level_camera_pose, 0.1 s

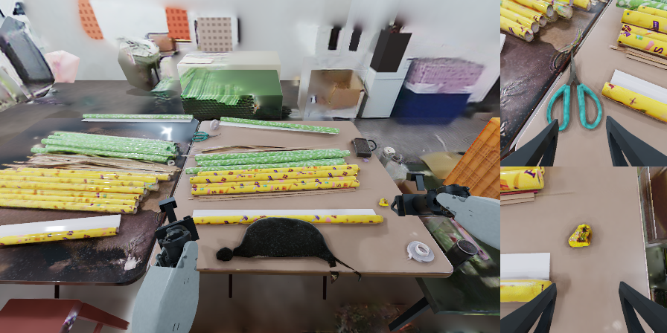R 532 620 510, 1 82 57, 100 0 -2, 64. L -231 596 409, -34 64 69, 90 0 44, 48. Base. Camera 694, 0 65 76, 100 1 0
R633655377501582557600500498064 L442649352466564569590500544048 B500500500

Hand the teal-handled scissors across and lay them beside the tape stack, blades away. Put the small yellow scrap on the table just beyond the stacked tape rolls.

R633657380501586552600500498064 L440656352465567566588499548049
